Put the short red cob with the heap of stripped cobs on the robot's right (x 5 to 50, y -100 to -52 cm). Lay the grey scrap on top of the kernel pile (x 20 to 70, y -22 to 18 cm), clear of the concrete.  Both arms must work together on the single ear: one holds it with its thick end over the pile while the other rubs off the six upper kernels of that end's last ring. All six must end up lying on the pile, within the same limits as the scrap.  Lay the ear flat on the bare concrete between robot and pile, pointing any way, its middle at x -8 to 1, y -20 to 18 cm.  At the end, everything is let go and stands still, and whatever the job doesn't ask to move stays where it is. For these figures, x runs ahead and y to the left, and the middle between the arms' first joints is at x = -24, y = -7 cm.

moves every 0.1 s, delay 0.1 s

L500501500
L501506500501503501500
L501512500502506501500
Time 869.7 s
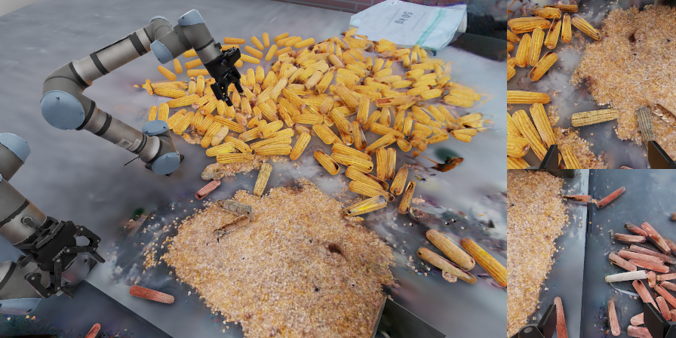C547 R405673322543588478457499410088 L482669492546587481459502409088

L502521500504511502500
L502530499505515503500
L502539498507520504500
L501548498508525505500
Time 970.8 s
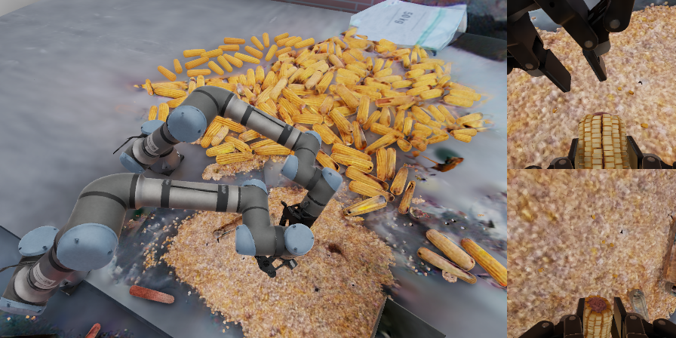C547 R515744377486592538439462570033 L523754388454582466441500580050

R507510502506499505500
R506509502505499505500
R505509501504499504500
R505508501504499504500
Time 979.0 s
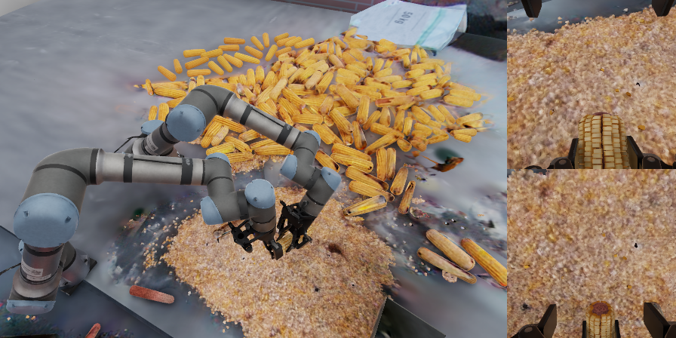C547 R507735376507600504442500581088 L521753389453582466441500581050

L455466538
L442463545
L429462552
L417464557
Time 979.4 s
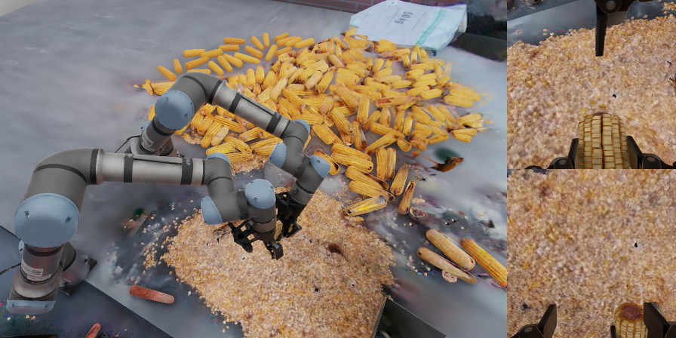C547 R507735376507600505442500581088 L511746397453582466441500581050

L405468561
L394474564
L385482566
L410489550
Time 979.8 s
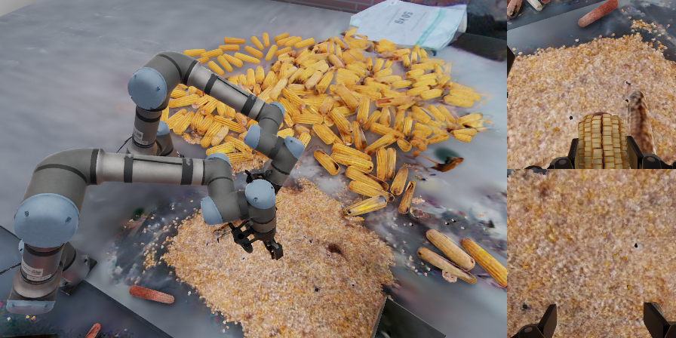C547 R507735376507600505442500581088 L489738412453582466441500581050

L405496550
L400504549
L389512552
L380521553
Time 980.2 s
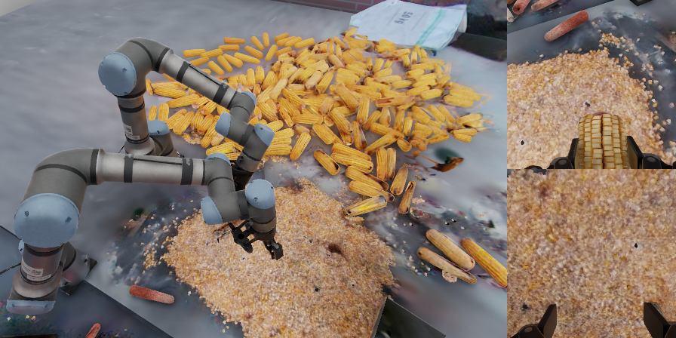C547 R507735376507600505442500581088 L465736424454582466441500581050

L407520540
L407526538500501500490
L409532535
L407538535
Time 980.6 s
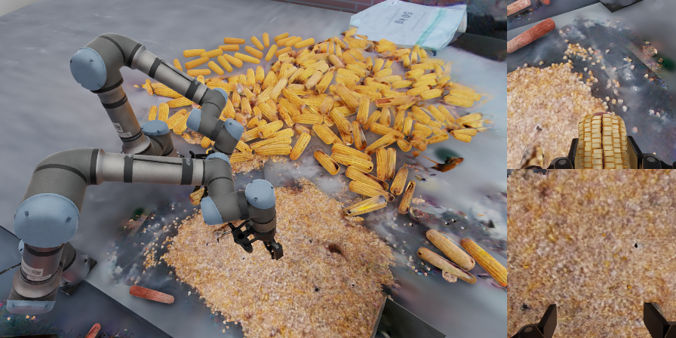C547 R507735376507600505442500581088 L440741435453582466441500581050

L408542533
L415543529
L426541525
L441535519
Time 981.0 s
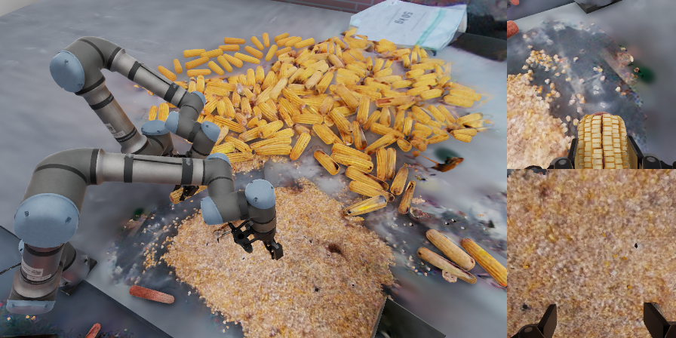C547 R507735376507600505442500581088 L418750444453582466441500581050

L458527514
L474517509
L485510505
L493505503
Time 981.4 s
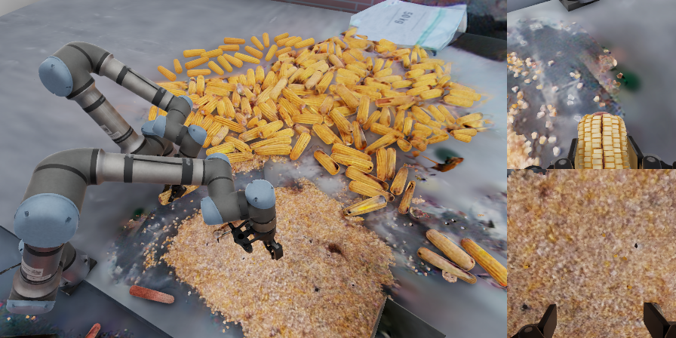C547 R507735376507600505442500581088 L406757447453582466441500581050

L497503501
hold
hold
hold
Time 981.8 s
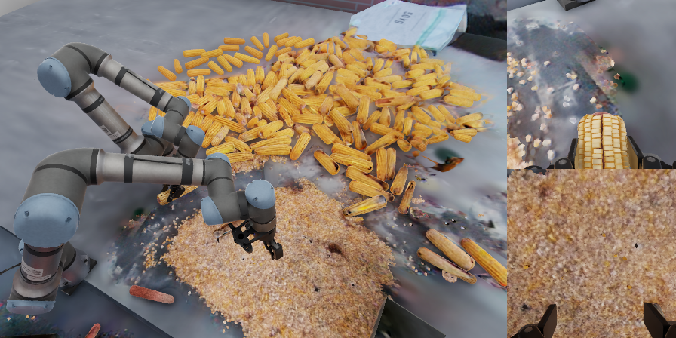C547 R507735376507600505442500581088 L405758448453582466441500581050

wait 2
L501505500
L500511500
L500517500
L500521500
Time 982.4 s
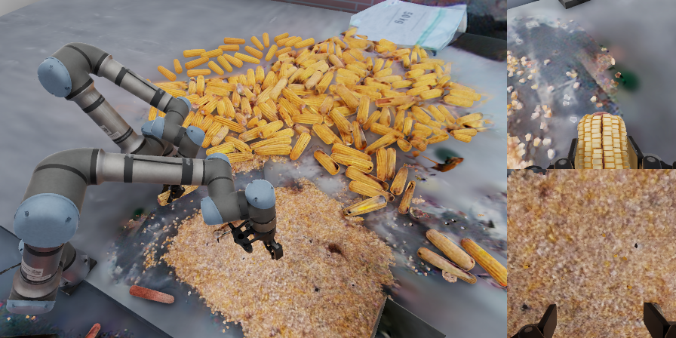C547 R507735376507600505442500581088 L405759448454582466441500581050

L500523500
L500524500
L500520500
L499517500
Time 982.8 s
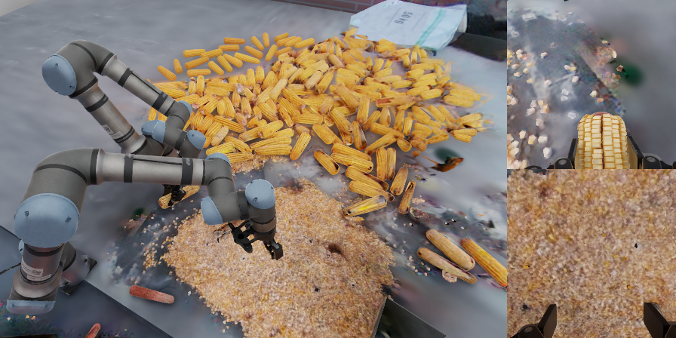C547 R507735376507600505442500581088 L405764448454582466441500581050

L499515500
L499512500
L499510500
L500509500
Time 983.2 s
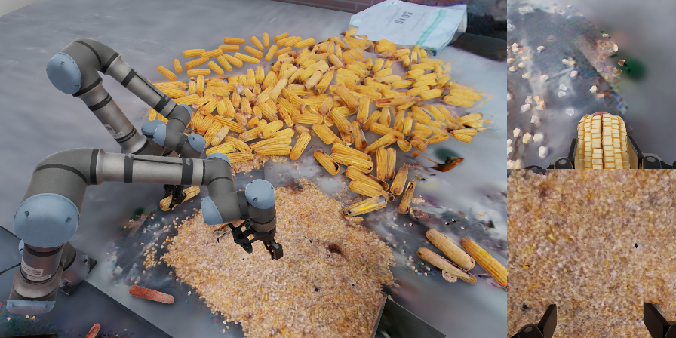C547 R507735376507600505442500581088 L405768448454582466441500581050

L500508500
L500506500
L500504500
L500502500500500500518
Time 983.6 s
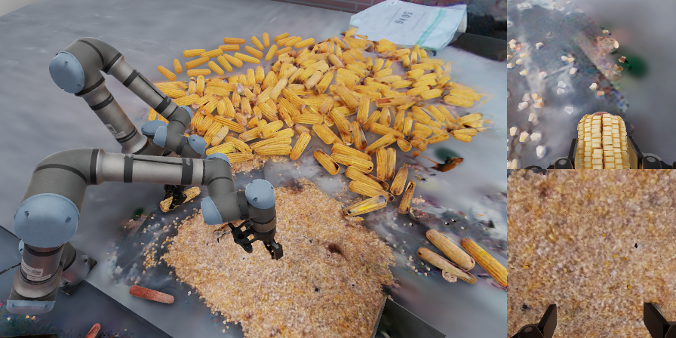C547 R507735376507600505442500581088 L405770448453582466441500581050

L500501501500500500518
L500500500500500500518
L500500500500500500518
L500500500500500500518
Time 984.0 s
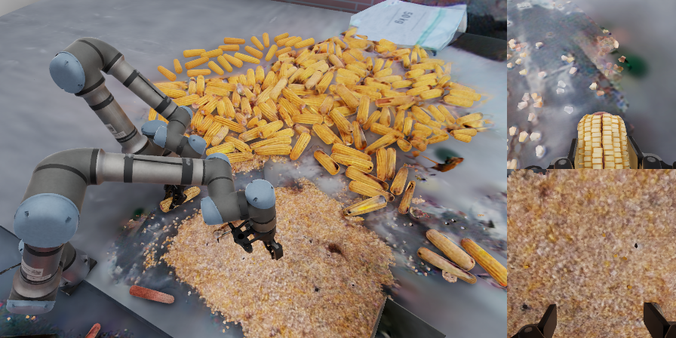C547 R507735376507600505442500581088 L405770448454582466441500581057

hold
hold
hold
L500494500500500500520
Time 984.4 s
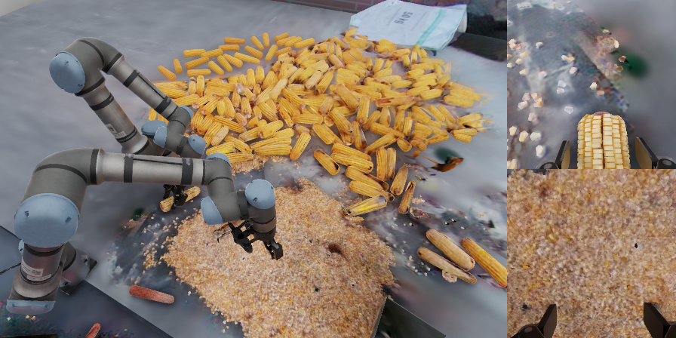C547 R507735376507600505442500581088 L405770448454582466441500581068

L500488500500500500519
L500482500500500500519
L500478500500500500519
L500476500500500500510
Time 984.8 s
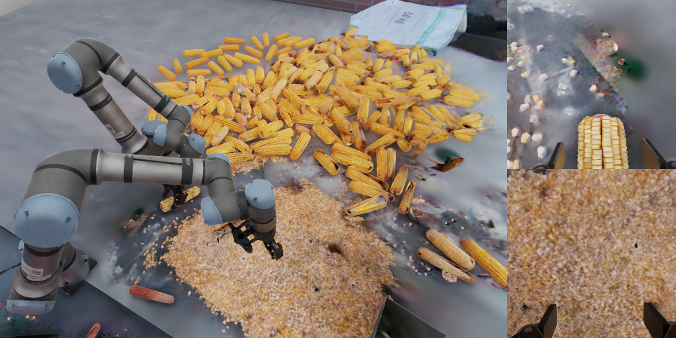C547 R507735376507600505442500581088 L405768448454582466441500581083

L500475500
L500477500
L501477500
L501477500
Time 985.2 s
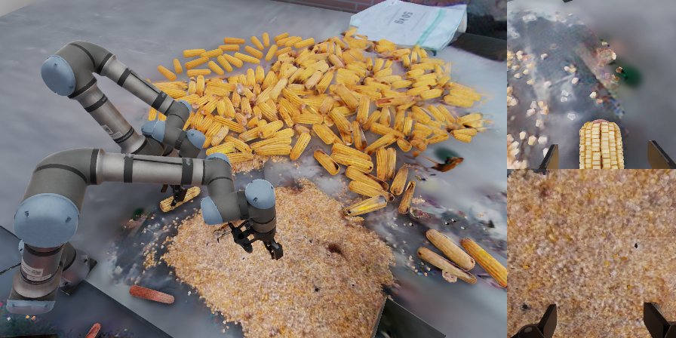C547 R507735376507600505442500581088 L405762448453582466441500581087

L501476500
L500475500
L500475500
L500474500
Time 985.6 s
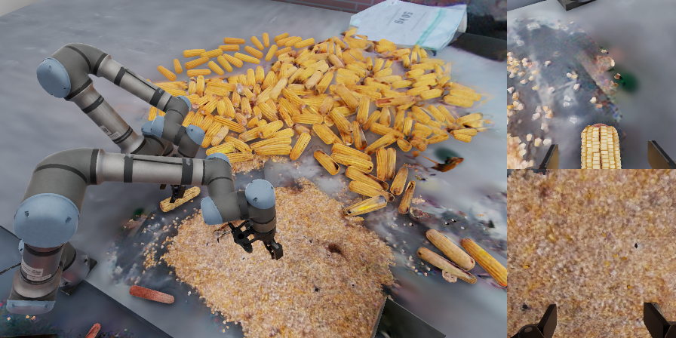C547 R507735376507600505442500581088 L405757448453582466441500581087

L500476500
L500482500
L500488500
L500494500
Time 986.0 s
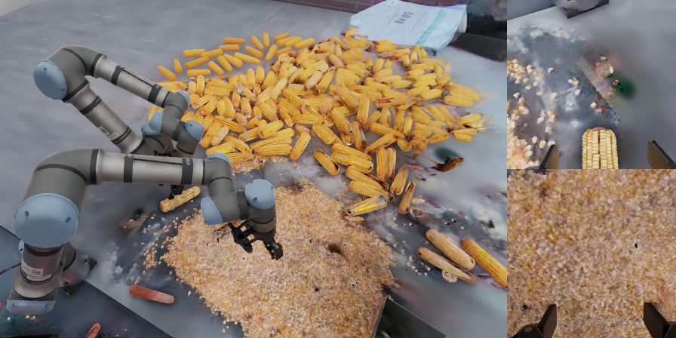C547 R507735376507600505442500581088 L405751448453582466441500581087

L501497500
hold
hold
hold
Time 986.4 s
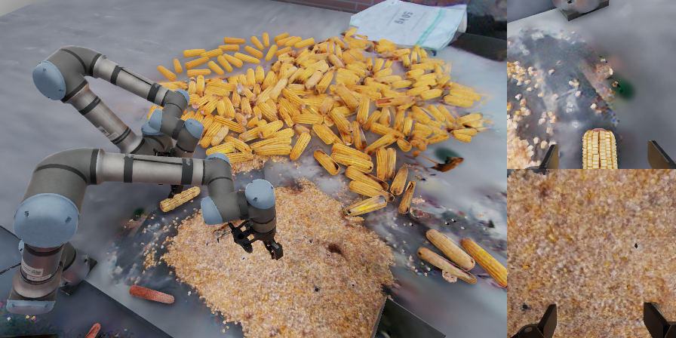C547 R507735376507600505442500581088 L405750448454582466441500581087

hold
hold
hold
hold
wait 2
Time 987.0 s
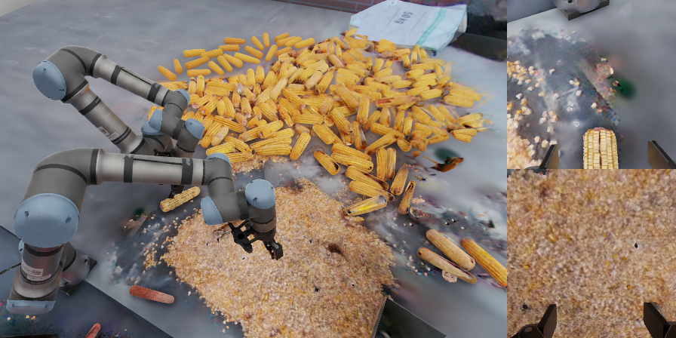C547 R507735376507600505442500581088 L405750448454582466441500581087

hold
hold
hold
hold
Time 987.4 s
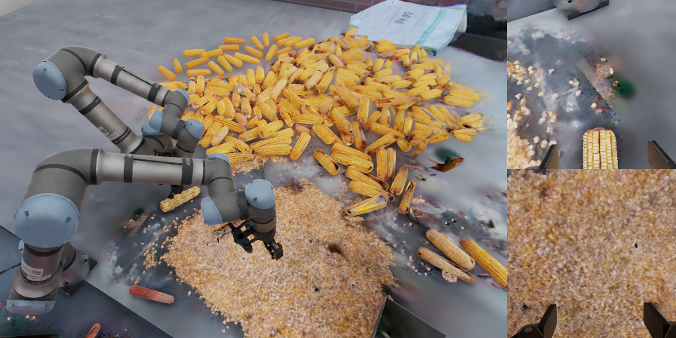C547 R507735376507600505442500581088 L405750448454582466441500581087

hold
hold
hold
hold
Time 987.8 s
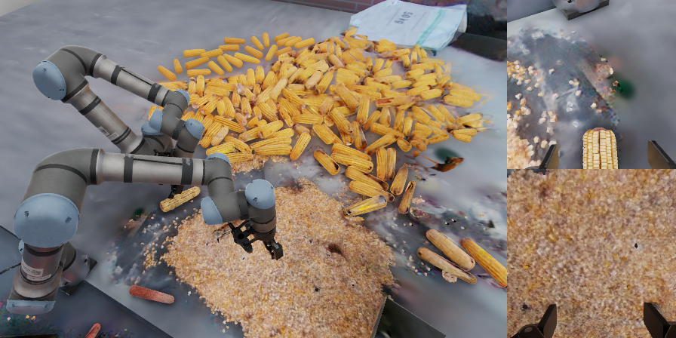C547 R507735376507600505442500581088 L405750448454582466441500581087

done
